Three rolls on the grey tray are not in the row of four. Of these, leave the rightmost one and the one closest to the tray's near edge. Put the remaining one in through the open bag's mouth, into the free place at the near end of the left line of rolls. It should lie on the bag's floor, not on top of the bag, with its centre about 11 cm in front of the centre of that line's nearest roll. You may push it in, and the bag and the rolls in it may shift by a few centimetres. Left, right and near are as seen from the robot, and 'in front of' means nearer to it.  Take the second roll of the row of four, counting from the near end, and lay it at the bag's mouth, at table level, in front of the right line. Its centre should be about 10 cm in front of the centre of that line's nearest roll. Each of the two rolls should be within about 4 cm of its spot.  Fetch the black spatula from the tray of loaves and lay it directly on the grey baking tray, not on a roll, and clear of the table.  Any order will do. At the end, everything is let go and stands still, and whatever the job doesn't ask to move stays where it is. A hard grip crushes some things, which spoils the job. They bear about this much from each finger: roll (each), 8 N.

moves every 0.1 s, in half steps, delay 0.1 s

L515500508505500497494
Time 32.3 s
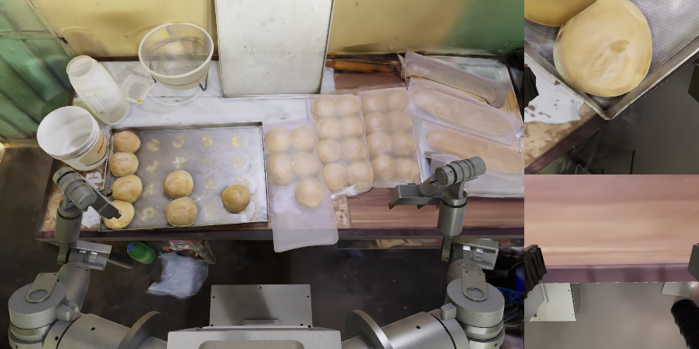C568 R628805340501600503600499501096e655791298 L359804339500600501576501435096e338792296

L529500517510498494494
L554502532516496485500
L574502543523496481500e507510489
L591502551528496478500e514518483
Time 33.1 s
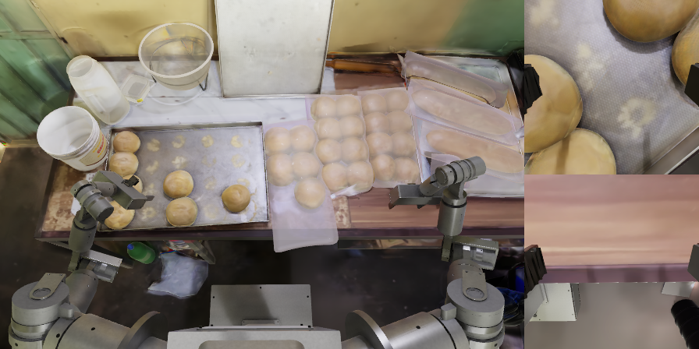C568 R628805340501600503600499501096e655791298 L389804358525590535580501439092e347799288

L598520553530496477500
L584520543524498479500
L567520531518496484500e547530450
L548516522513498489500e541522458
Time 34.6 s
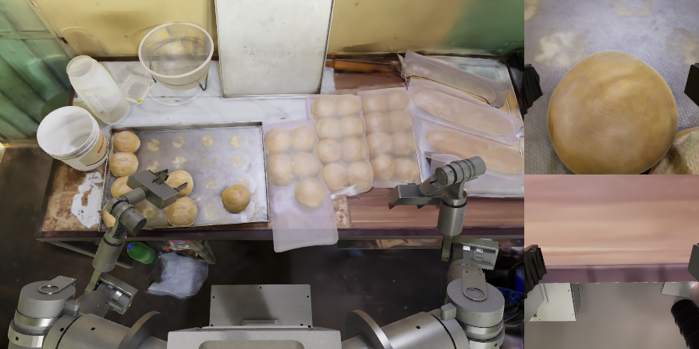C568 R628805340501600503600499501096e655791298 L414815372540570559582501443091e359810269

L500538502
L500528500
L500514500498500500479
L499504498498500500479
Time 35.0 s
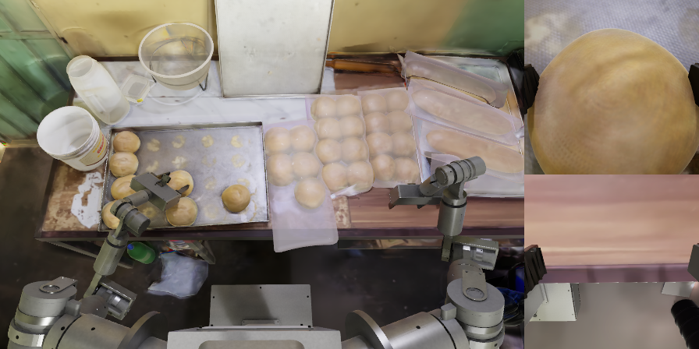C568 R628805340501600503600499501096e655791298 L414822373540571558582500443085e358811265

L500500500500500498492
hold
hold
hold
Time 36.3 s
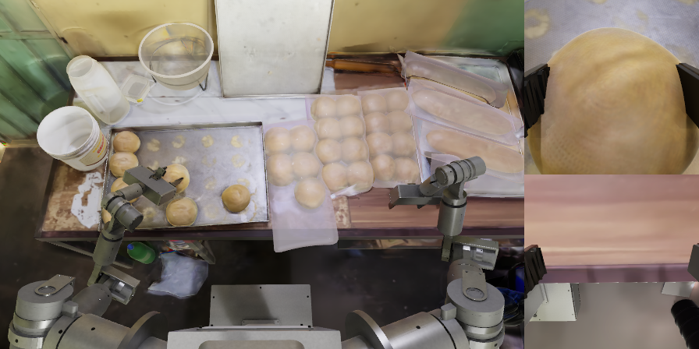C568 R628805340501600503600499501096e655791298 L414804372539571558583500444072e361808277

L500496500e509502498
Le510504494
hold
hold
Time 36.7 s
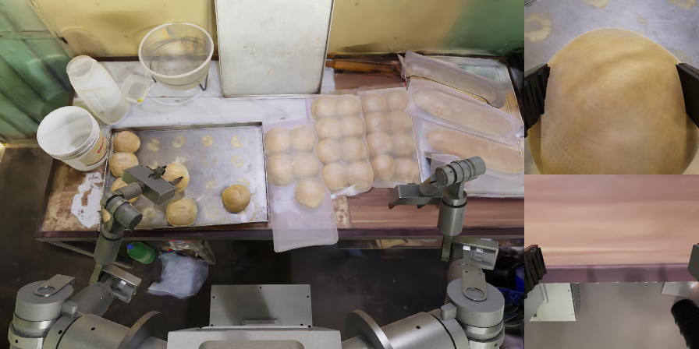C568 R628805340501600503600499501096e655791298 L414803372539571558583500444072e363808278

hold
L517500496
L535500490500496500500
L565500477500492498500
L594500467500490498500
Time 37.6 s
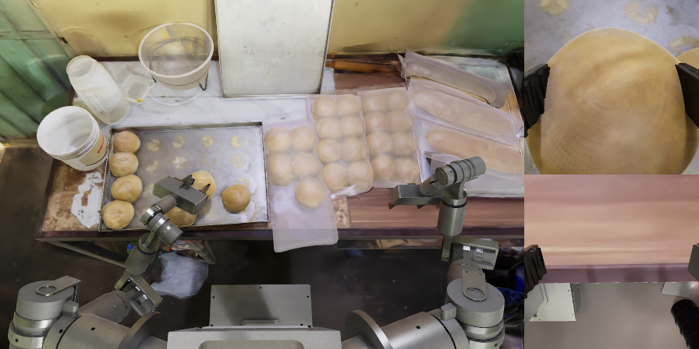C568 R628805340501600503600499501096e655791298 L443803363531571564590501455072e388809271

L624500456500486498500
L624500456500486498500
L624500454500488500500
L626500455500488500500e566468510
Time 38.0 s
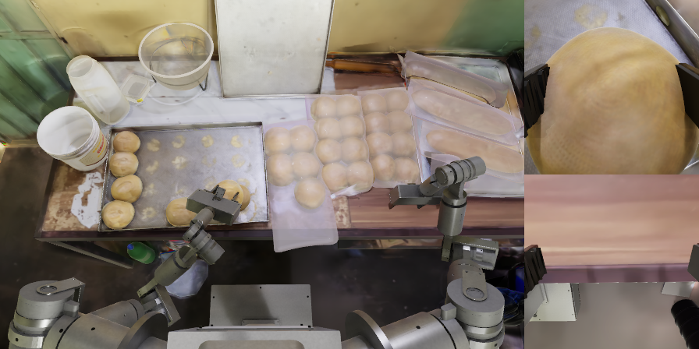C568 R628805340501600503600499501096e655791298 L470803354524570567594500466072e408805265

L621502457500486500500e557462526
L618498463500486500500
L621498459500486500500
L621498457500486500500e579440513
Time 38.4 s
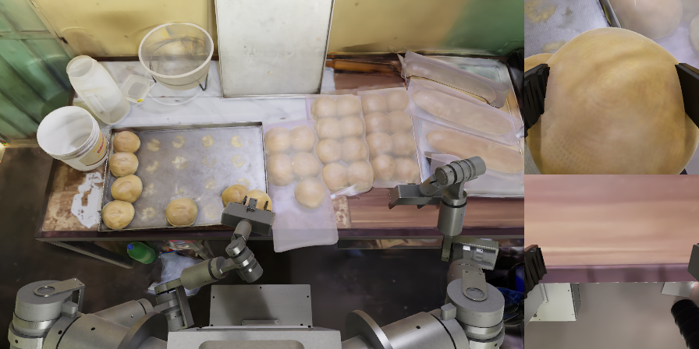C568 R628805340501600503600499501096e655791298 L496804345516571569597500477072e423796267

L604498463500488500500e553434562
L584492475502490500500
L559492486504494501500
L537490492
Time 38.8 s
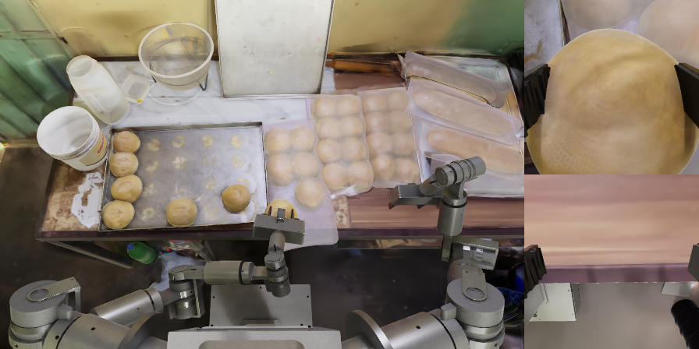C568 R628805340501600503600499501096e655791298 L517804337510571570599500486072e435783276

L517496496
L504496501e504484517
Le501490513
hold
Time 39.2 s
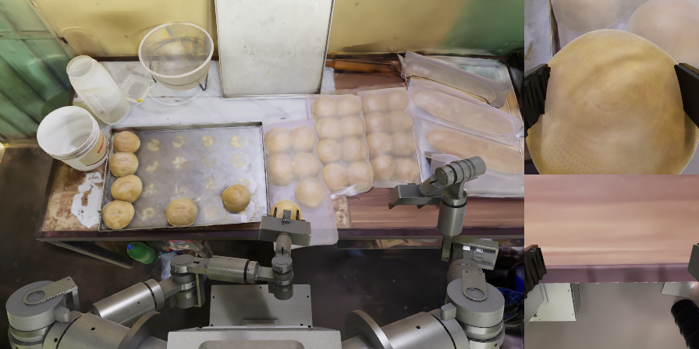C568 R628805340501600503600499501096e655791298 L521804336510570570599500486072e437778282

hold
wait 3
L500518500500498500500
L502534500
L502556500
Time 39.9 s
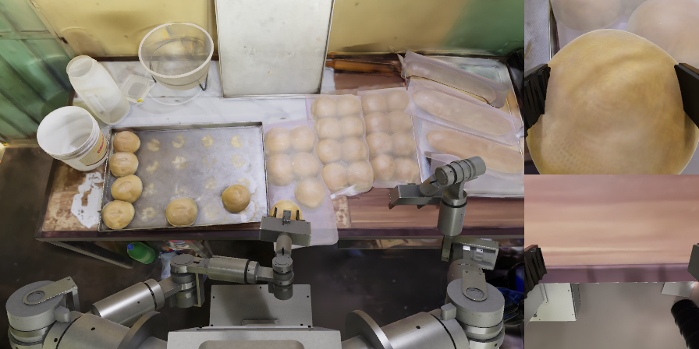C568 R628805340501600503600499501096e655791298 L521806336510570571599500487072e437778282

L500572500498498501500e488506505
L498558500e493500513
L500538502
L500530500
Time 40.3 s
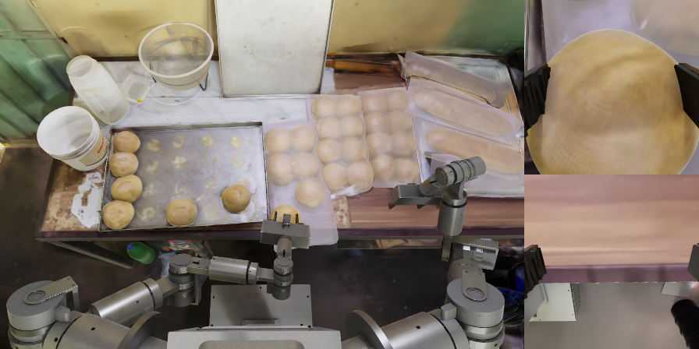C568 R628805340501600503600499501096e655791298 L521819336509571570599500487072e435779282

L498524500
L498512500500500500510e496494516
L500502500500500500510e497488522
L499498487
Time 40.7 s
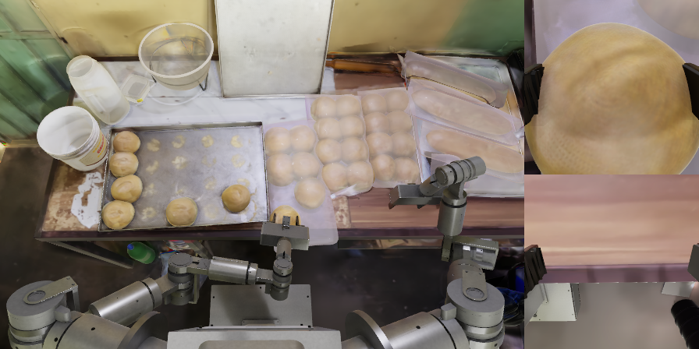C568 R628805340501600503600499501096e655791298 L521823336509571570599500488080e435780282

L497500470
L496500450
L495498437
L498500448e502502492
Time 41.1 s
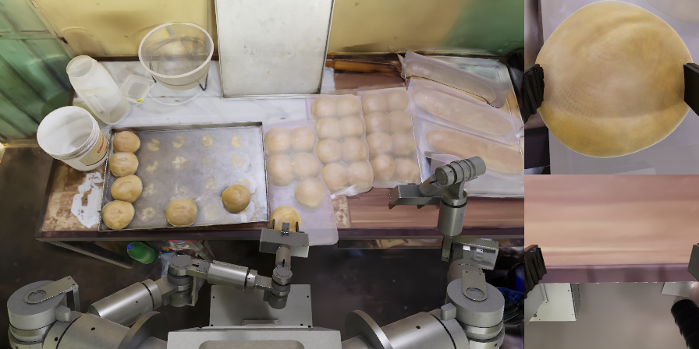C568 R628805340501600503600499501096e655791298 L520822328508571570599500488082e435781281

L499502463e501496502
L499498485500500500460
L500500498500500500460
L500500500500500500484
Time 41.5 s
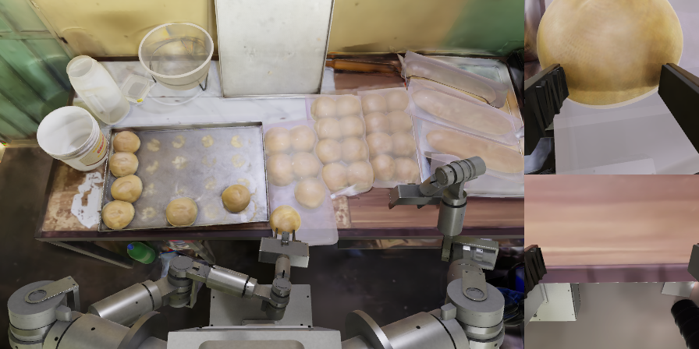C568 R628805340501600503600499501096e655791298 L520822322509571570599500488052e435781280

L500500500500500500495
hold
hold
hold
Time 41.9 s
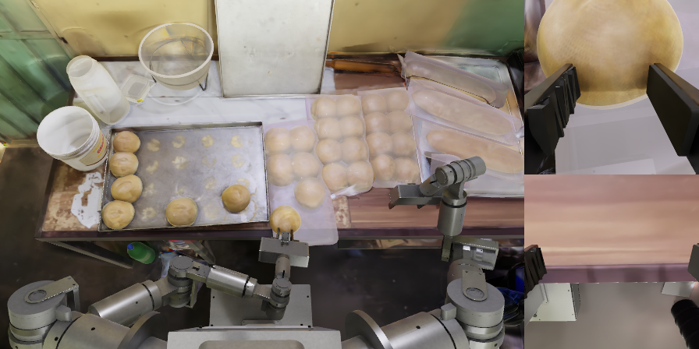C568 R628805340501600503600499501096e655791298 L520822322509571570599500488042e435781281

L499500514
L497500528
L496500542
L498500551
L497500553
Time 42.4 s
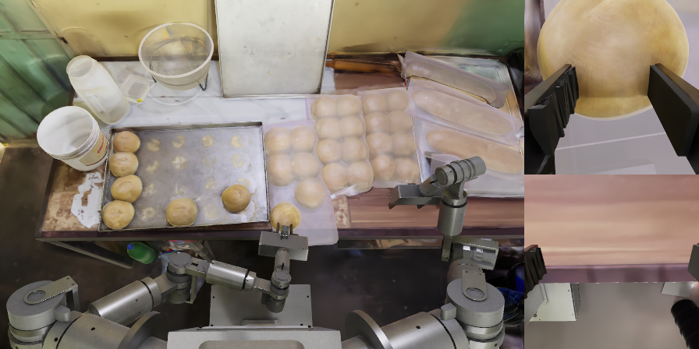C568 R628805340501600503600499501096e655791298 L520822328509571570599500487042e434780284

L495498552e491482537
L496498550e491480539
L497498555
L497498545
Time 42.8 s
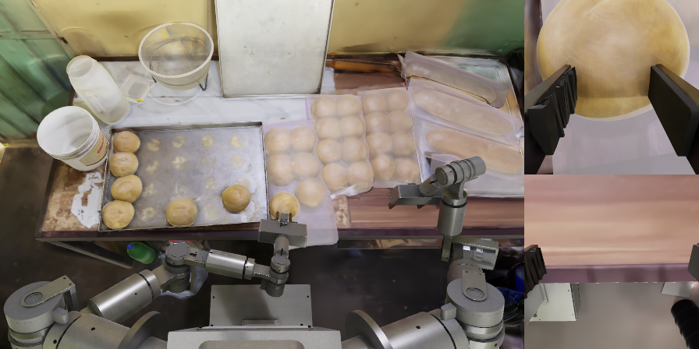C568 R628805340501600503600499501096e655791298 L519822340509571570599500487042e432776290

L497498538
L497500530502500499500
L498500526
L499500514e496488517
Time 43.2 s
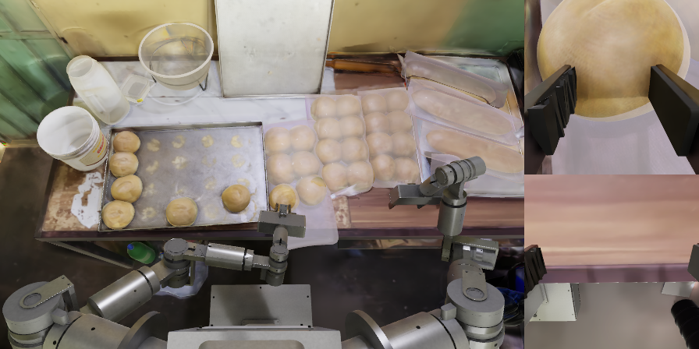C568 R628805340501600503600499501096e655791298 L519822347509570571599500487042e431775293

Le499490514
hold
hold
hold
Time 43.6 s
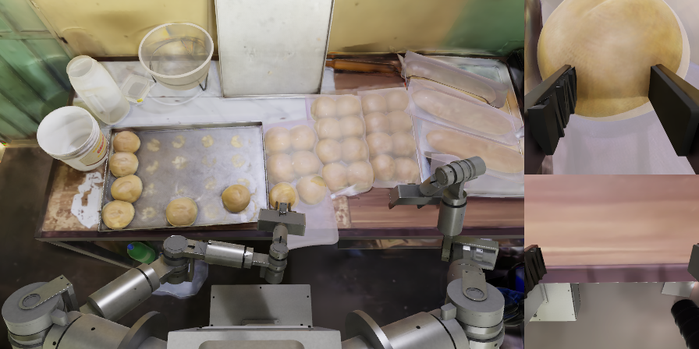C568 R628805340501600503600499501096e655791298 L519822348509570571599500488042e431773295

L498486491
L498470483
L481448483494508501500
L467432484491516502500
L447430497489518502500
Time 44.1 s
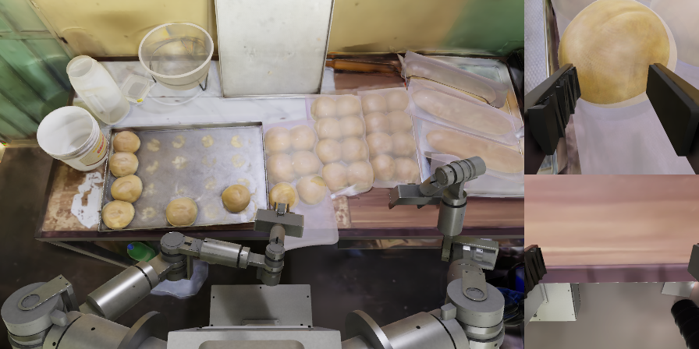C568 R628805340501600503600499501096e655791298 L516814345512572568599500483042e427773299

L428434507487520503500e424488568
L408462525493516502540e407502562
L394488540498510501540
L385500542498506501524
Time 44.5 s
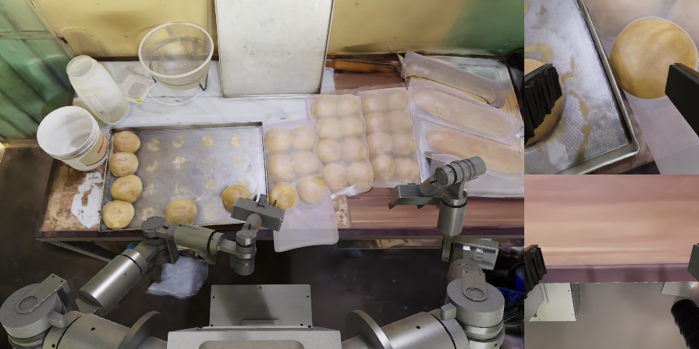C568 R628805340501600503600499501096e655791298 L499803348519577561595501470074e410773311

L382502543498506501508
L380504543498506501500
L378506544498506501500e376528501
L378506538498508500500e377530489
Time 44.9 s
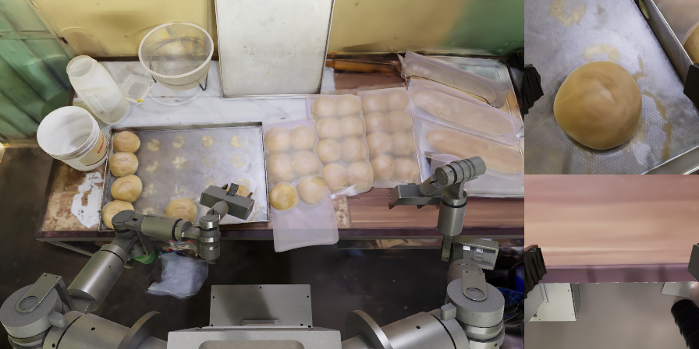C568 R628805340501600503600499501096e655791298 L474803357521578559594501465090e384777317

L379506532498506500500
L374506529498506501500
L373504523498506501500
L372504518498506501500e386516454
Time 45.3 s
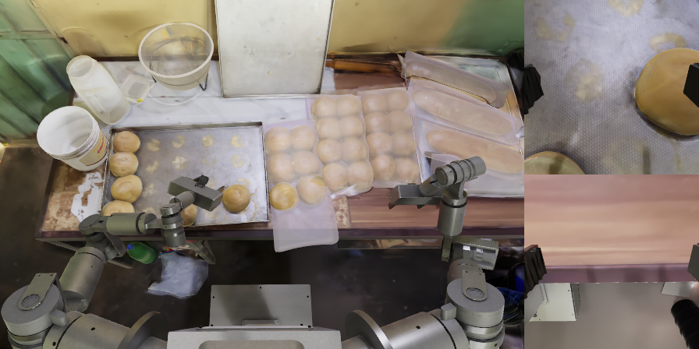C568 R628805340501600503600499501096e655791298 L447804363525579556591500459090e357780313

L375506513500508502500e392518443
L373508504498506501500
L372506500498506501500
L373504498498506501500
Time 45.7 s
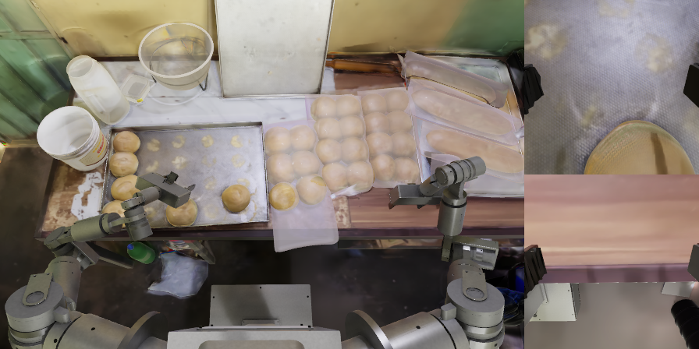C568 R628805340501600503600499501096e655791298 L420804366527580554589501454090e332782302

L376506495496506501500
L378510495496508499500
L375510498498506500500e418488424
L373514504498506501500e427482429
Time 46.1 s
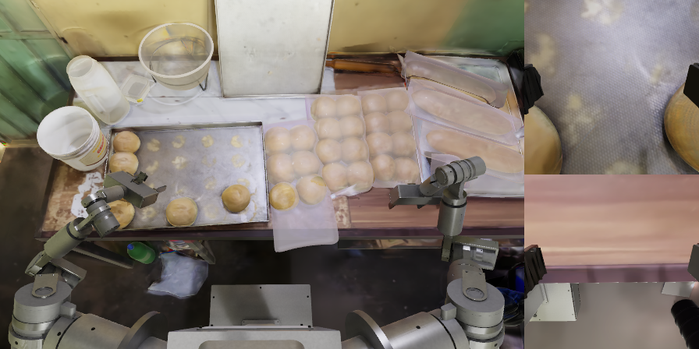C568 R628805340501600503600499501096e655791298 L393806365530581550585500448090e318787283

L381518506498506501500
L393516507498504501500
L412516507498504501500
L440512508
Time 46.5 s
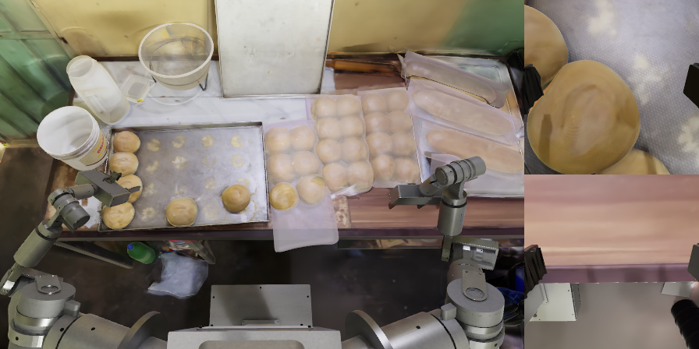C568 R628805340501600503600499501096e655791298 L369809367532582548583500444090e304781270

L462510505500502502500
L483504502
L496500499e504508499
Le506510499
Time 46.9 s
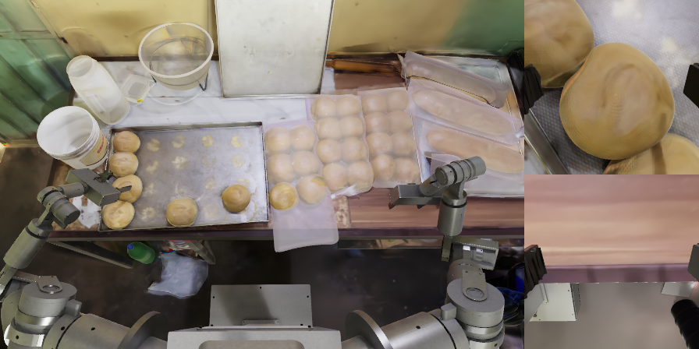C568 R628805340501600503600499501096e655791298 L362810368532582547582501443090e300778267

hold
hold
hold
L502518500
L502536500500500498500
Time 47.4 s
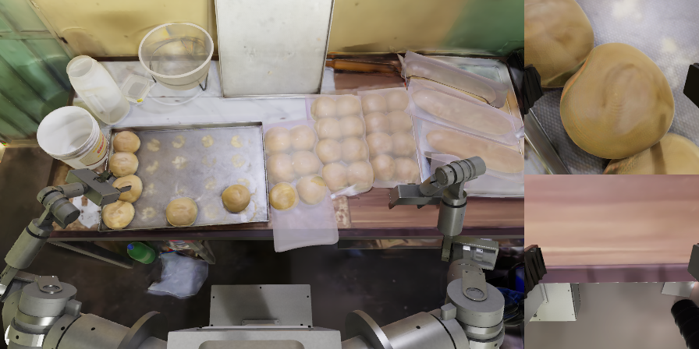C568 R628805340501600503600499501096e655791298 L362811368532582547582501443090e301780267

L503544497
L503544497
L502536499
L500530498
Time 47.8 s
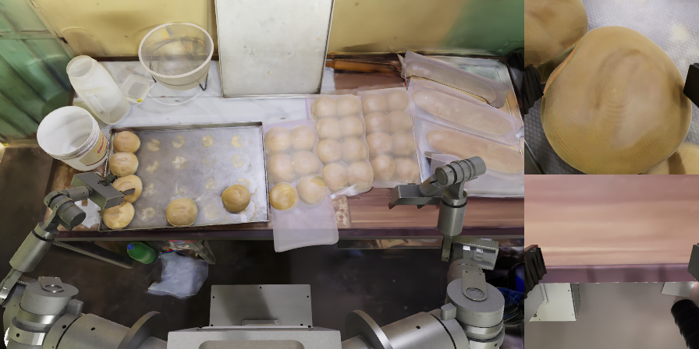C568 R628805340501600503600499501096e655791298 L362819368533582547582500443090e302782264

L500516498498500500480
L500504498498500500480
L500498500500500498493e507508498
Le507508498
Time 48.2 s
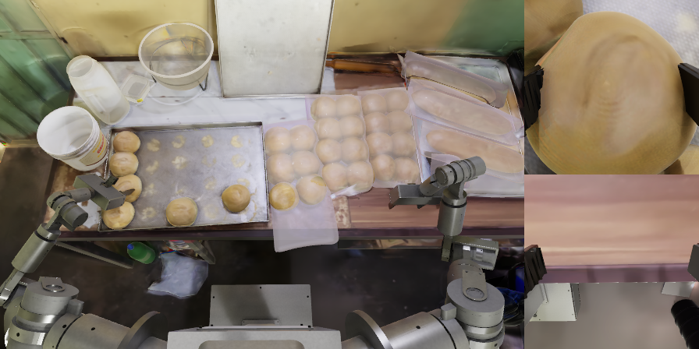C568 R628805340501600503600499501096e655791298 L362822367533582547582499443073e303783263

hold
hold
hold
hold
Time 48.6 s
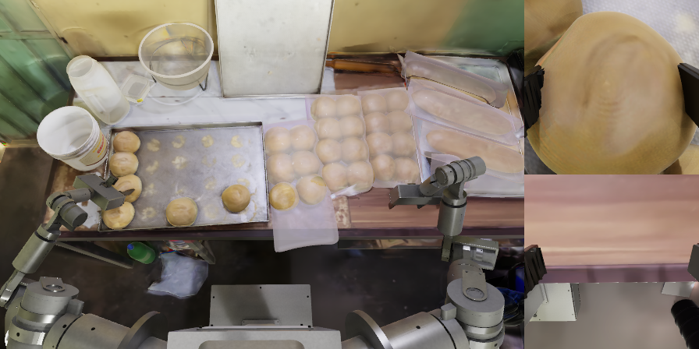C568 R628805340501600503600499501096e655791298 L362822367533582547582499443072e303784263

L502488500500498502500
L501476502
L501456502
L500442500
L500436502
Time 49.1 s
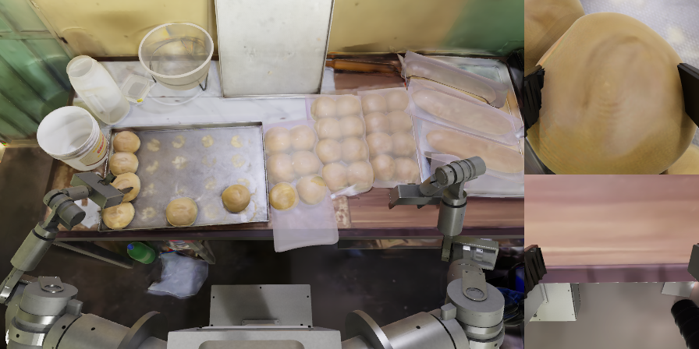C568 R628805340501600503600499501096e655791298 L362815367532582547583500444072e303782266

L500436502
L500452502
L499468504e505500514
L500484502e507506506
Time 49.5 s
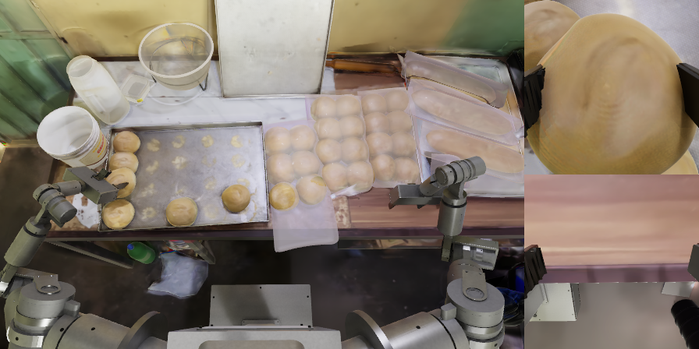C568 R628805340501600503600499501096e655791298 L362804367532582547583500444072e302779270

L502496500
hold
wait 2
L517498498502502500500
L534500496
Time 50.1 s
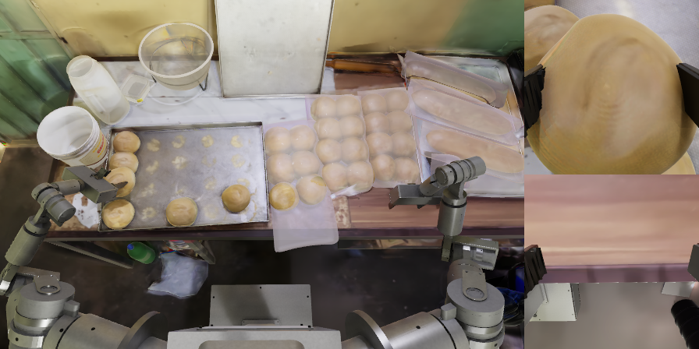C568 R628805340501600503600499501096e655791298 L363803367532582547583500444072e304780272

L566500491500504500500
L592500487500506500500
L611498484500508498500
L622498482500508498500
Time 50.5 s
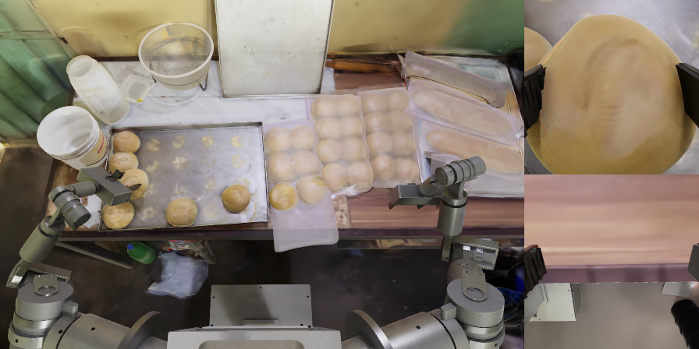C568 R628805340501600503600499501096e655791298 L379803365534582546581500441072e311784277

L622498482500508500500e593542549
L626498481500510500500e603542550
L630498482500510498500
L626498481500508498500
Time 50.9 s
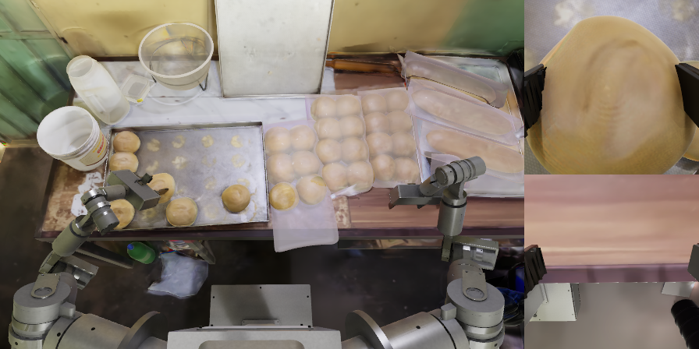C568 R628805340501600503600499501096e655791298 L405803361536582544577500436072e330792288

L624498481500508498500
L626498481500508500500e612520529
L626498481500508500500e618518524
L628496480500508498500
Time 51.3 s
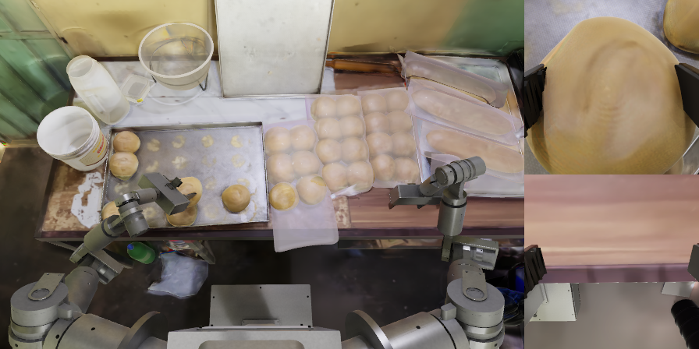C568 R628805340501600503600499501096e655791298 L432803357539582542573501432072e352795295

L626498481500508500500
L625498479500510500500
L624498481500510500500e606498503
L622498480500508500500e606496497
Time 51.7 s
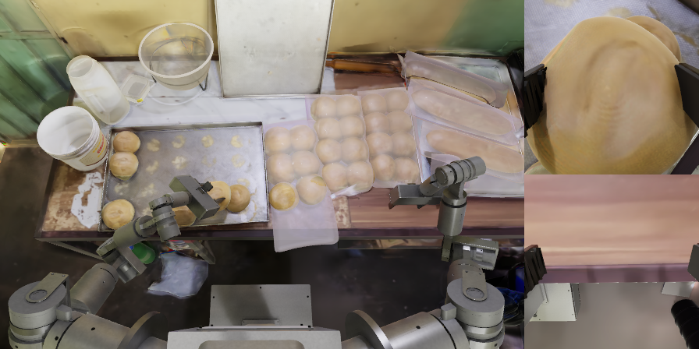C568 R628805340501600503600499501096e655791298 L459803353541582540568501427072e373795300

L627498477500508498500
L624498481500508498500
L620498480500508500500
L624496481500508500500
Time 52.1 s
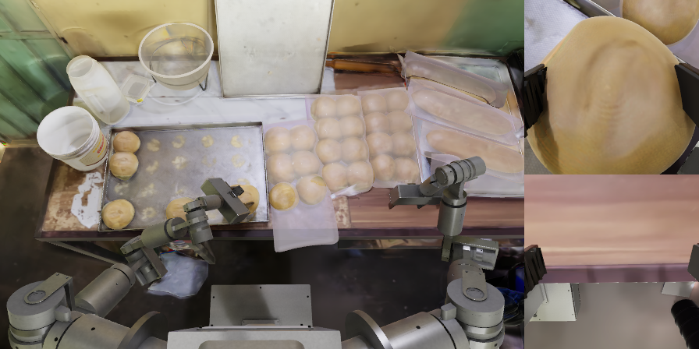C568 R628805340501600503600499501096e655791298 L486803349544582537564500423072e394792300

L624496481500508500500
L624498481500508500500
L625498479500508500500
L623498478500508500500
